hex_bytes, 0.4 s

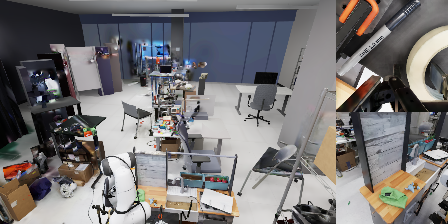R -416 1380 1029, 0 100 -1, -86 -1 -51, 45. Camera 1710, 0 40 92, 100 0 0

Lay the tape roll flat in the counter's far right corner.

7F97F97FE7FB805808FFF
